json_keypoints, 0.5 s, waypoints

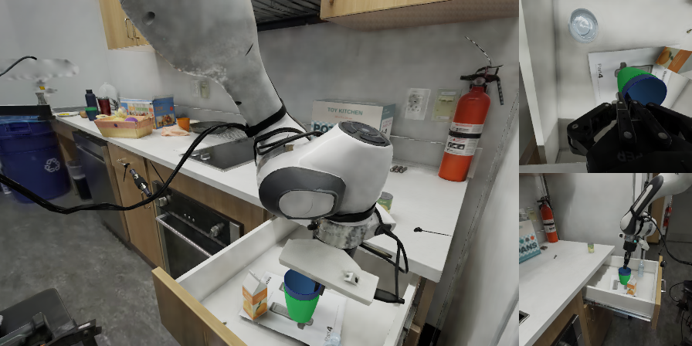R 544 -221 133, 15 16 -98, -19 97 13, 6. Camera 162 -385 537, 71 61 -37, 65 -76 0
{"arm": {"points": [526.9, -240.5, 250.3, 546.9, -233.8, 131.5, 541.8, -208.2, 135.0]}}

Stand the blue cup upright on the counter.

{"arm": {"points": [521.9, -237.9, 314.3, 541.3, -228.2, 195.9, 537.5, -208.7, 198.6]}}
